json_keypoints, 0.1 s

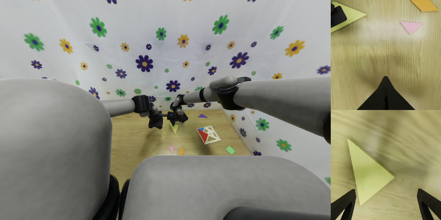R 480 -32 43, 1 -1 -100, 39 -92 2, 77. L 371 93 149, -3 -24 -97, -100 2 2, 0. Base. Camera 64 60 624, 69 0 -72, 0 -100 0
{"right": {"points": [478.5, -30.9, 162.6, 460.6, 12.3, 41.9, 498.8, -77.3, 43.4]}, "left": {"points": [373.8, 122.1, 265.7, 360.6, 93.4, 149.5, 380.6, 93.0, 149.0]}, "base": [0.0, 0.0, 0.000]}

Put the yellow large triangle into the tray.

{"right": {"points": [478.6, -24.2, 155.8, 460.8, 20.0, 35.1, 498.6, -71.2, 36.5]}, "left": {"points": [373.7, 122.2, 265.8, 360.6, 93.7, 149.6, 380.6, 93.3, 149.1]}, "base": [0.0, 0.0, -0.001]}
